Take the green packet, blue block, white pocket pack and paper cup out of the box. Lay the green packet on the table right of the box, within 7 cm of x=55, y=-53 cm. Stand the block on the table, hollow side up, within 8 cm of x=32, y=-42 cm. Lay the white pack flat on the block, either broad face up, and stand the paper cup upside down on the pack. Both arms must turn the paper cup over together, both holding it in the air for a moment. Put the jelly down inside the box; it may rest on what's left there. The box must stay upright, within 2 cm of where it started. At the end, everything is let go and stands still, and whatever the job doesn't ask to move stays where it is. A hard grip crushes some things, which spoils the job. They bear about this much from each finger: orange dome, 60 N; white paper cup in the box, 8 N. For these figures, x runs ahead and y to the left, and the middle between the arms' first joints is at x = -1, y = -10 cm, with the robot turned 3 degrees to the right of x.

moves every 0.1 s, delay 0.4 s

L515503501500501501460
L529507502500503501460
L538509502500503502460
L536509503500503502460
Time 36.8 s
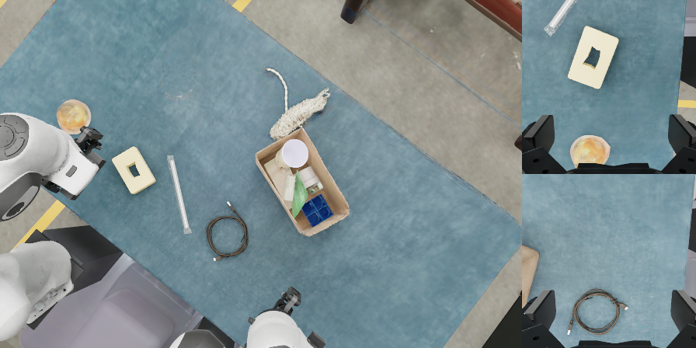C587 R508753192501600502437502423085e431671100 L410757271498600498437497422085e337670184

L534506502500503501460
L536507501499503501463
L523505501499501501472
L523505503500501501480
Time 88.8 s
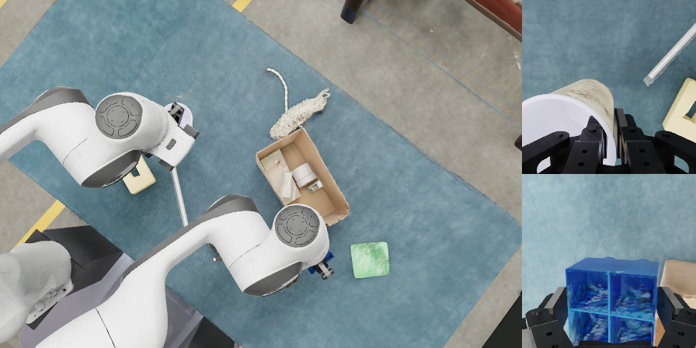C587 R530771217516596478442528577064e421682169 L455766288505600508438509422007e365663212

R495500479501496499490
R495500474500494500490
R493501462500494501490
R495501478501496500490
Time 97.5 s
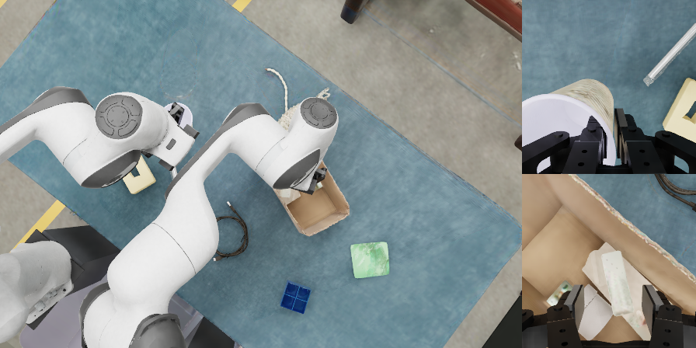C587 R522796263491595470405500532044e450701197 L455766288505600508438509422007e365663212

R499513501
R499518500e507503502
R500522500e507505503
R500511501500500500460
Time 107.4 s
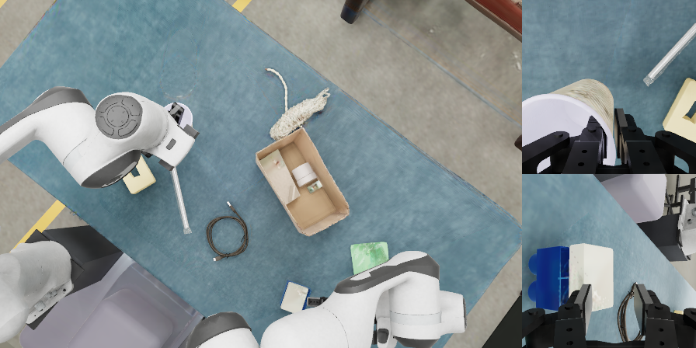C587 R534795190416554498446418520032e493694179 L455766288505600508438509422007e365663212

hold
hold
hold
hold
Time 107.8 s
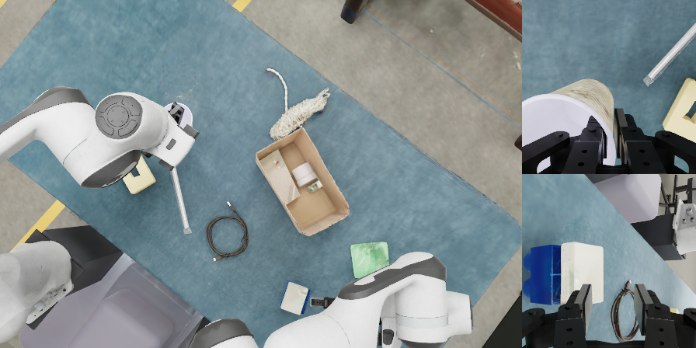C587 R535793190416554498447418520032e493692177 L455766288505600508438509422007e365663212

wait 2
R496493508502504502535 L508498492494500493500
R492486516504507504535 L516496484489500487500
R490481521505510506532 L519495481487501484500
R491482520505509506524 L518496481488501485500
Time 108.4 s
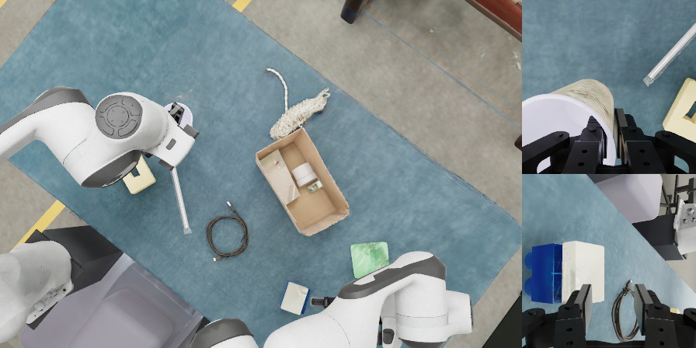C587 R535792190416554498446418520032e493692176 L455766288505600508438509422007e364663212

R490484521505509506515 L520495480488501484500
R490484521505509506506 L519495481488501484500
R490483522505510506500 L518495481487501485500
R491483521505510506500 L519495481487502485500
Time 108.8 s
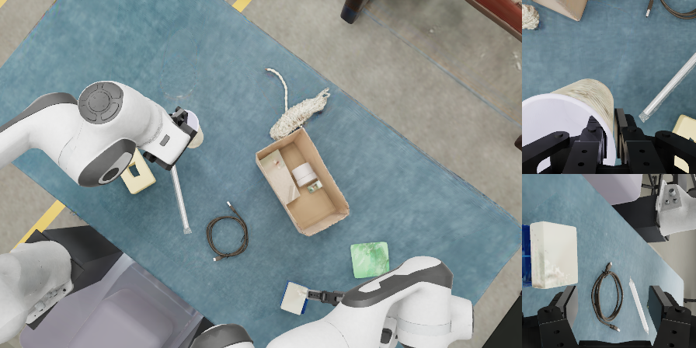C587 R532787196413549509454414520057e493690175 L461765282521597493440508421007e363663212

R490483521505510506500 L520495482488502485500
R490483521505509506500 L520496483488501484500
R490483521505509506500 L519496482487501484500
R490483521505509506500 L519495483487501484500
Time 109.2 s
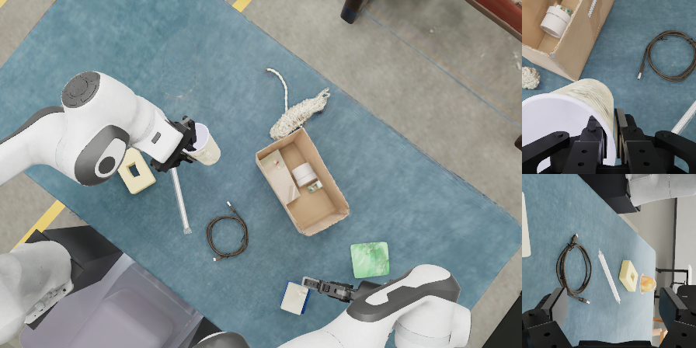C587 R528780205411540524464409519068e492687172 L468762274541588475440506420007e362663213

R490483522505510506500 L519495483488501485500
R490483521505510505500e493487486 L520495483488500485500
R490483521505510505500e493488486 L519495483488500485500
R490483521505509506500 L519495483488501485500
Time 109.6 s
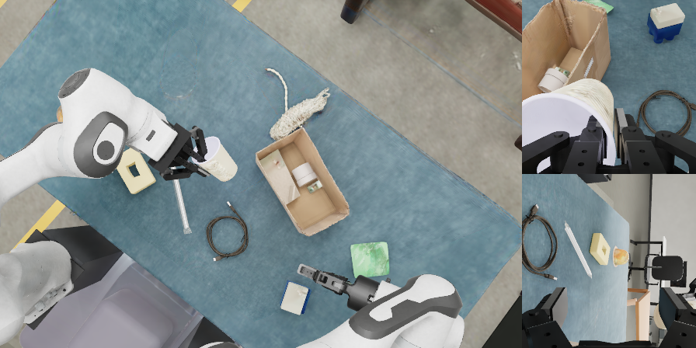C587 R525772213412530538475405516068e490684169 L476760266558570459440504420007e364663215

R491483521505509506500 L519495483488501485500
R491485522505509506500 L519495483487501485500
R494490514503506503500 L511498491493500491500
R495491511502506503500 L509499493494500492500
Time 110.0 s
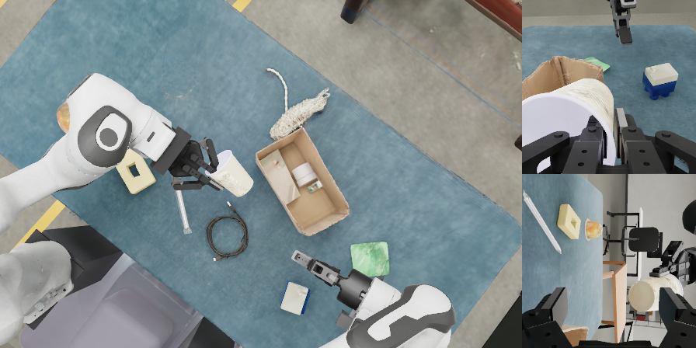C587 R521765222417519552484402511068e487679164 L484757258571548448439503420007e368664219

R496491511502506503500 L511495492493500491500
R494489513503506504500 L512497489492501490500
R496494509502503502500 L508502495496500495500
R499496507502503502500 L506497496497500496500
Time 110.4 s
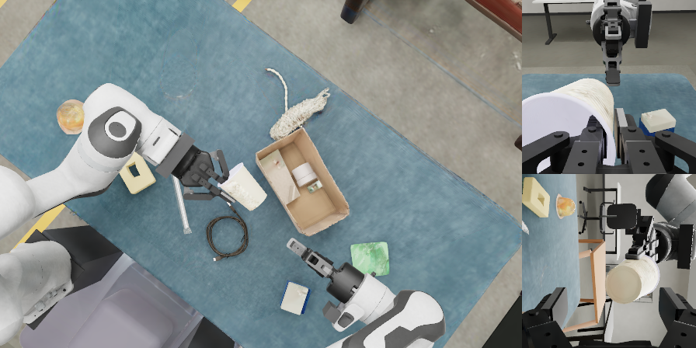C587 R518759229421510561492401506068e484676161 L489756252576527441439501421007e374665223

R498496506501503502500 L506496495496500496500
R497495507501503502500 L506499494496500495500
R497495507501503501500 L506502496496500495500
R499495507501503501500 L506499496496500496500
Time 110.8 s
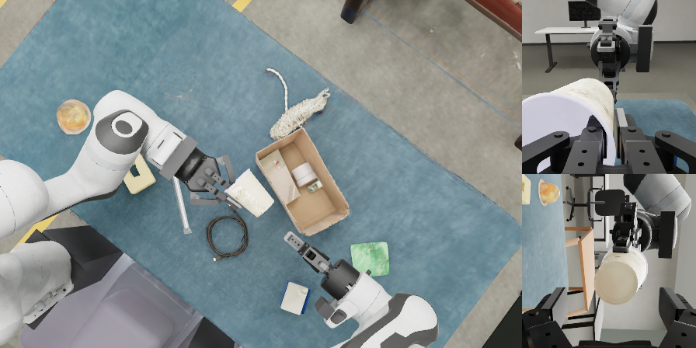C587 R516756233425505566496400503068e482674159 L493754249578514439438501421007e378667226

R498496505501503501500 L507499495496500496500
R498497505501502501500 L506499496498500497500
R499498503 L503500498
hold
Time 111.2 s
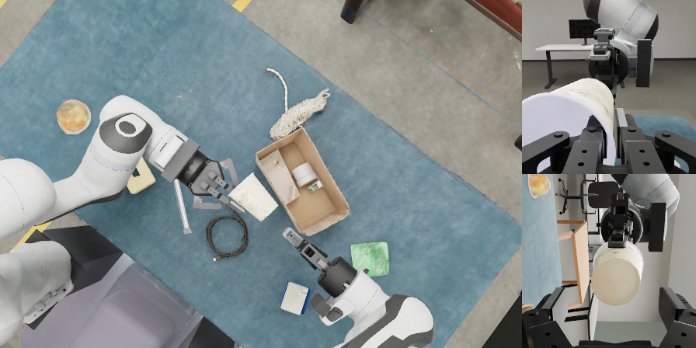C587 R515754235427502568499400501068e481674158 L495753246578506438438500422007e380668227

hold
hold
hold
hold
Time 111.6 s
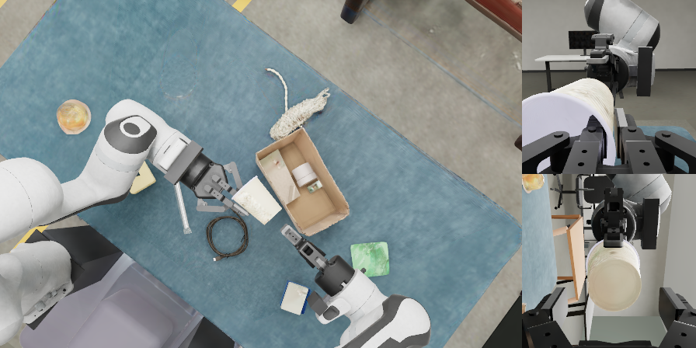C587 R514753236428500570500400500068e480673157 L497753245578501438438500422007e382668228

hold
R494500506
R489499510501501501500
R488499510
R491500506
R494500504
R493500506
R494500505
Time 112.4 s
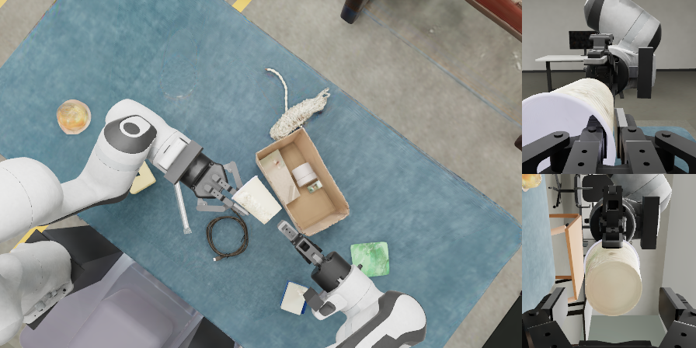C587 R511753239429499570501400499068e479672157 L496753245578501438438500422007e382668228

R496500504
R496499504
R494500505
R494500505
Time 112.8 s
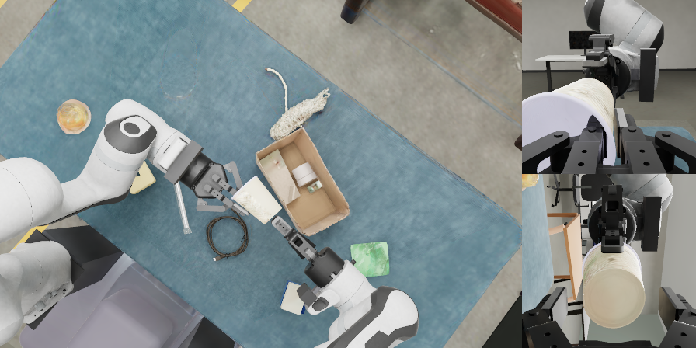C587 R509753241429499571501400499068e478672156 L496753245578501438438500422007e382668228

R497500502
hold
R499500500500501500486
R499500500500500500486
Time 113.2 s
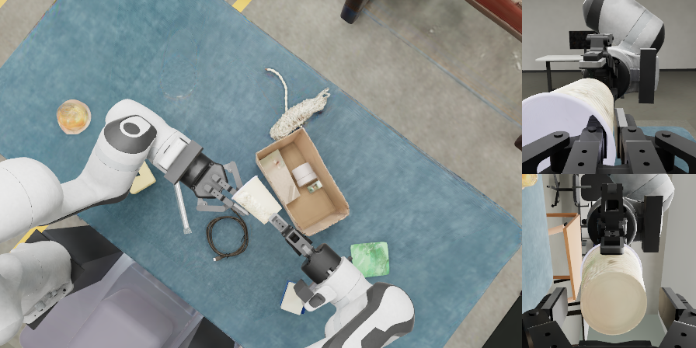C587 R507753243429499571501400499068e477672156 L496753245578501438438500422007e382668228

R499500500500500500489
hold
hold
hold
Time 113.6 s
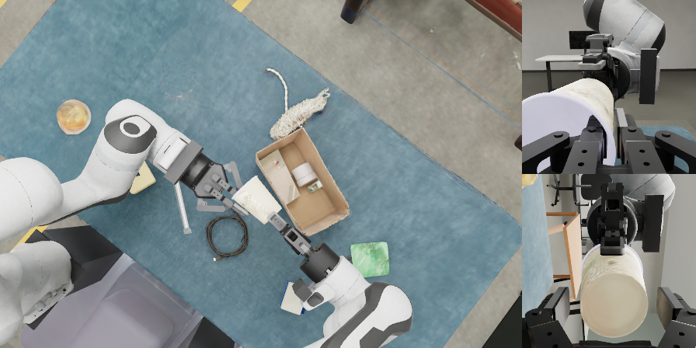C587 R507752243430499571501400499055e477671156 L496753245578501438438500422007e382668228

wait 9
R498500502
R496500503
R495500504
R495500505
R495499504
R495499503
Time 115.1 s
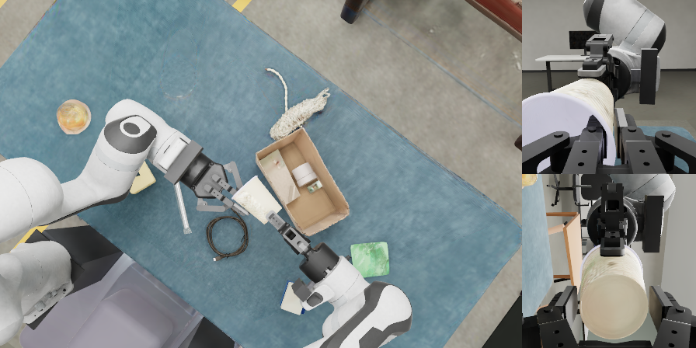C587 R507753243429499571501400499053e477671156 L496753245578501438438500422007e382668228

R496499502
R497499501
R497499501
R497499501
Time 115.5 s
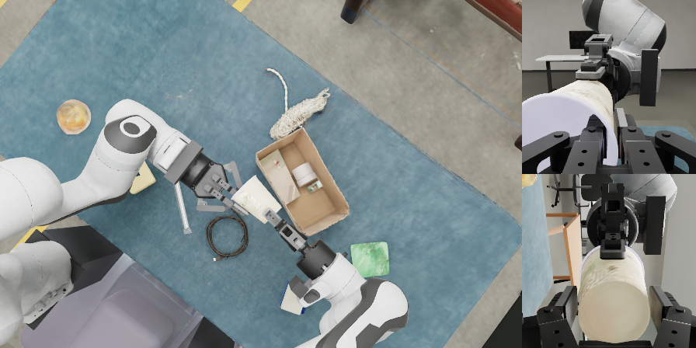C587 R505753245429499571500400500053e476671156 L496753245578501438438500422007e382668228

R497499501
R498499501
R498500501
hold
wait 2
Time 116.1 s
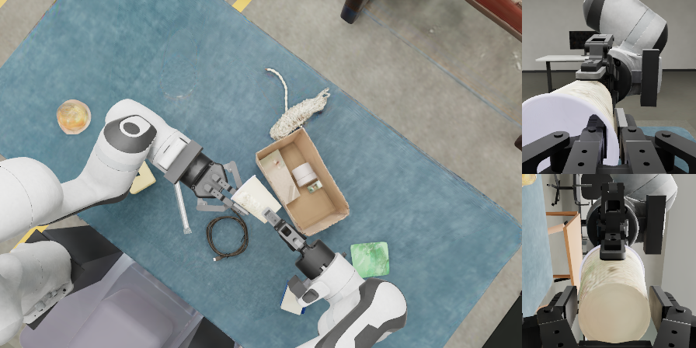C587 R505752245430499571500400500053e476671156 L496753245578501438438500422007e382668228

hold
L500500500500500500513
L500500500500500500513
L500500500500500500510
R504500499
R506499495 L490500508
R508500492 L480500515
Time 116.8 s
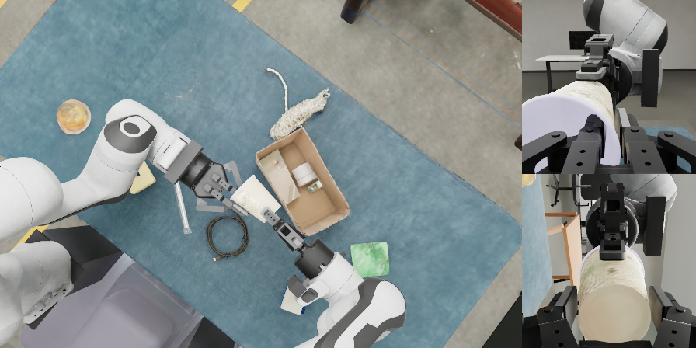C587 R504753245429499570501400499053e476671156 L497753245578501438438500422018e382668228

R509502488498499497500 L472500520
R509505486497498494500 L472498518
R507508483493497489500 L474500516501501500540
R507511480491496485500 L474500516501502500540
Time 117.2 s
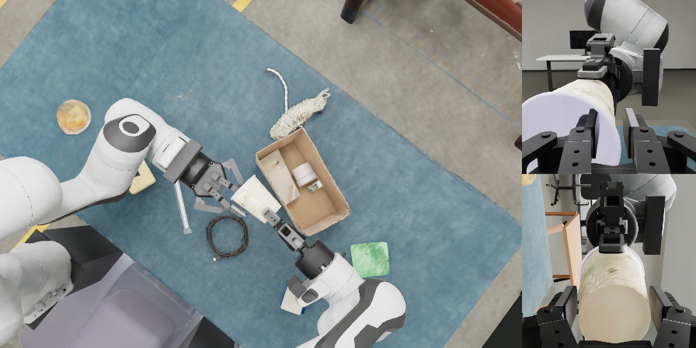C587 R505752244430499571501400499053e476671155 L495753247579501438438500421020e381668228

R505510481491496486500 L470503517504505501540
R503508485492497489500 L468505516507507502540
R503511487493498490500 L468507517508508503540
R504509486493498489500 L468507516507508503537
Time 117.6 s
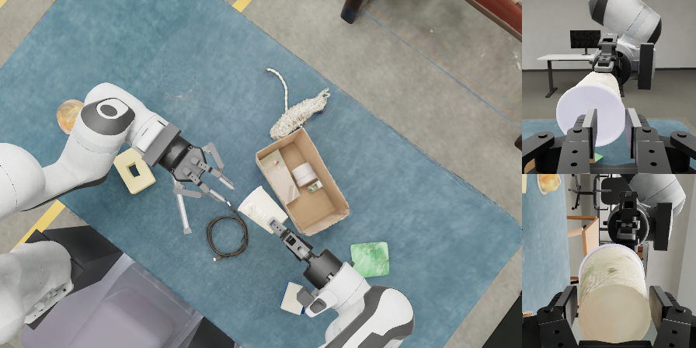C587 R509755238428512569489401506053e476670152 L484753255578502438438500422027e378668230

R504507485493497490500 L468508516508509502529
R504507485493497490500 L468507517508509502521
R502506491496498494500 L479504510505505502512
R502506491496499493500 L479505510505505502500
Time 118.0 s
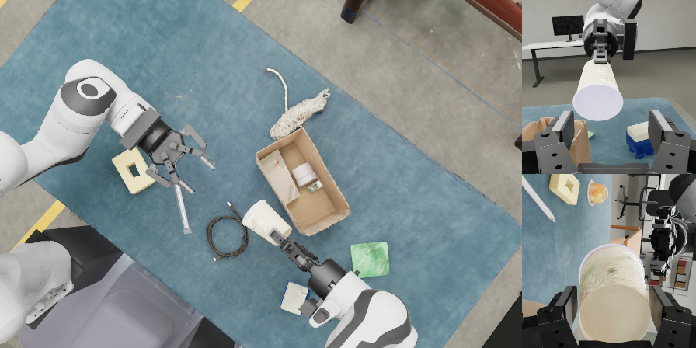C587 R511759232429532563472405516053e473667144 L472756262572510432431506428060e376668233

R503508488494498491500 L474507511507507502500
R504508486493498489500 L466507519508508503500
R501503491496498494500 L476503513504505502500
R502506491495498493500 L479505509504506502500
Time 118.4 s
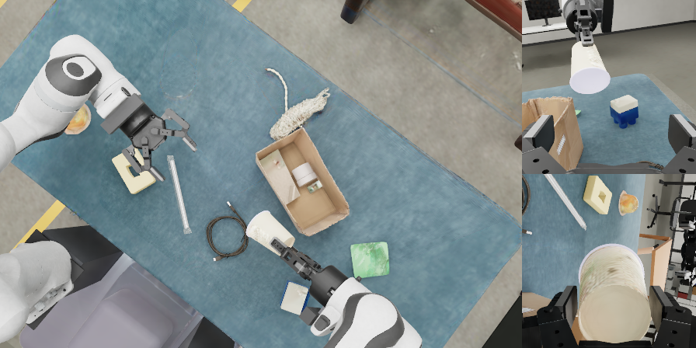C587 R512762227432545558460411522053e471665138 L461758268565519427424511436085e376669236

R504509489494498491500 L476508511507508502500
R505508487493498489500 L467507519508508503500
R502504490496499494500 L476502513504505502500
R503506490495499493500 L478504509505506502500
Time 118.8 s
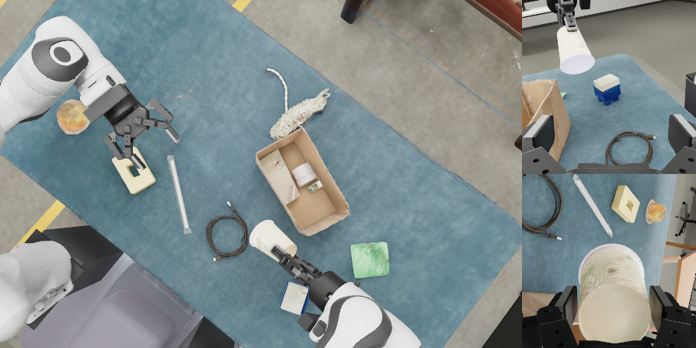C587 R513765222436558551448419528053e469664132 L450761274557529423418514444085e375670238

R504508488494498491500 L475508512507507502500
R504508485493497489500 L467508519508508503500
R502504490496498494500 L477504512504505501500
R503505490496499494500 L479505510505506502500
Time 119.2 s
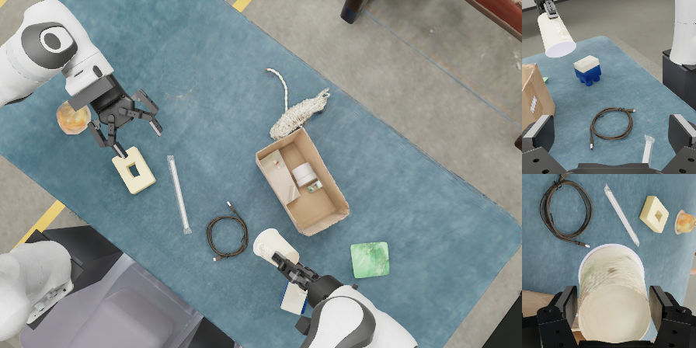C587 R515767218443569545438428532053e467664127 L440763280549538421413516454085e375670240

R504507489494498491500 L475508512507507503500
R504508486493498489500 L466508518508508503500
R502504491496499493500 L477503512504505501500
R504506489496499493500 L479507510505506502500
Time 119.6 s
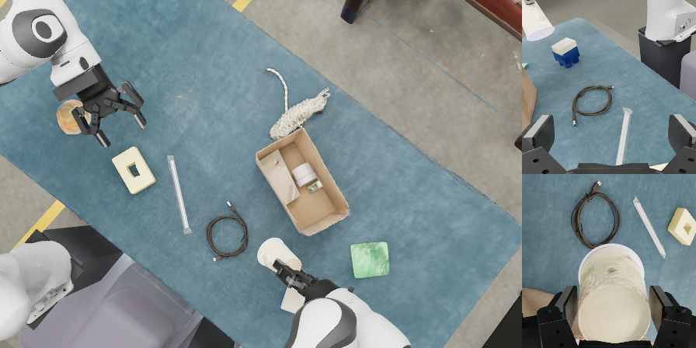C587 R516770214449577538430437534053e465664123 L431765285542545421409518462085e374671242

R505507487494498491500 L476511512507507503500
R504508485493497489500 L468513517509508504500
R502504491496499493500 L479508510505505501500
R504505490496499493500 L481512509505506502500
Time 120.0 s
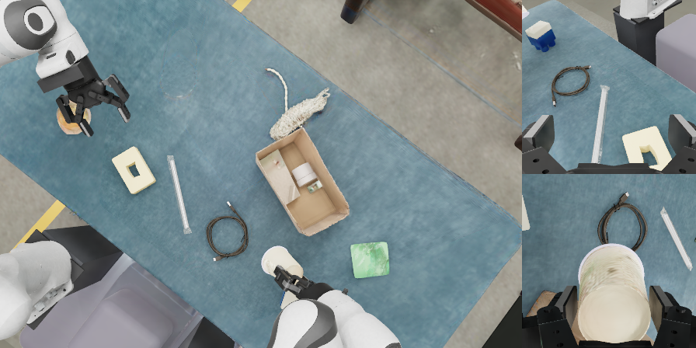C587 R518772209459586530422450537053e463664119 L420769291532555423405518474085e374672243

R505507488494498491500 L478517511507508503500
R505509485492498489500 L471521516509509504500
R504508485493498489500 L473522514509508503500
R506508484493498489500 L475524512509508503500
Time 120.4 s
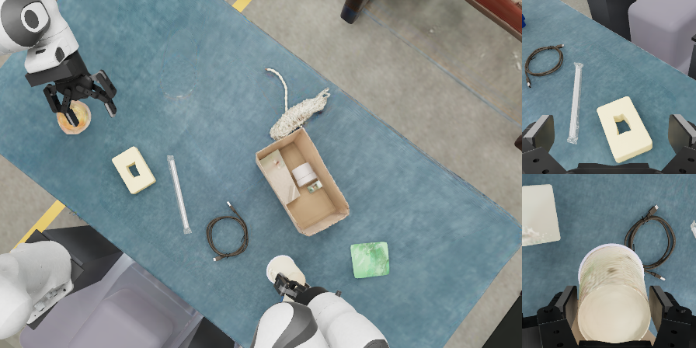C587 R519775205468592523416461538053e461664116 L411772296524562426403518483085e374672244

R505508484493497489500 L476527511509508503500
R505508485493497489500 L476526512508509503500
R505507486494498488500 L476526512508509503500
R506507485494498488500 L476527512509508503500
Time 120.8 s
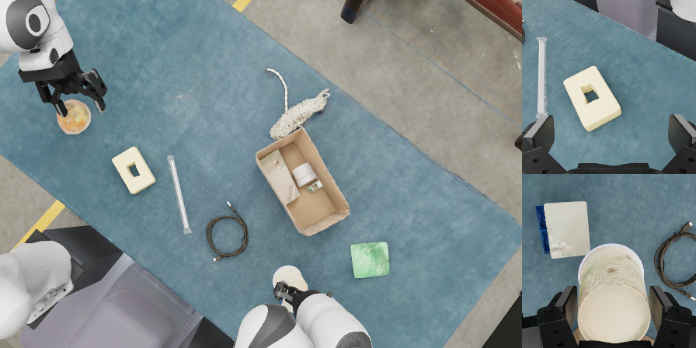C587 R521778198483598511409480537053e457664115 L400782303511574433401514499085e375673246

R503505490496499493500 L485516506505504502500
R501502497 L485515506505505502500
R501499501 L483517510506507502500
L480524511508507502500
